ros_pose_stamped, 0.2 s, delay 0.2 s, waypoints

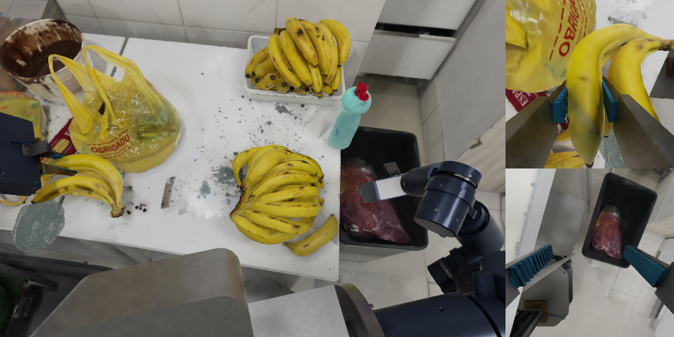R 313 -430 19, 32 0 -95, 1 -100 1, 92. L 482 294 107, 12 -49 -86, -99 -15 -6, 30. Camera 54 -53 818, 43 -9 -90, -20 -98 0
right_pose: {position: {x: 0.3129, y: -0.4302, z: 0.0191}, orientation: {x: 0.987, y: 0.007, z: 0.160, w: 0.003}}
right_gripper: {position: 0.0916}
left_pose: {position: {x: 0.4822, y: 0.2941, z: 0.1072}, orientation: {x: 0.728, y: -0.634, z: 0.216, w: 0.149}}
left_gripper: {position: 0.0303}

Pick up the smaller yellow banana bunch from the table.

right_pose: {position: {x: 0.3129, y: -0.4303, z: 0.0190}, orientation: {x: 0.987, y: 0.008, z: 0.160, w: 0.002}}
right_gripper: {position: 0.0915}
left_pose: {position: {x: 0.4507, y: 0.2393, z: 0.1772}, orientation: {x: 0.725, y: -0.637, z: 0.219, w: 0.141}}
left_gripper: {position: 0.0241}
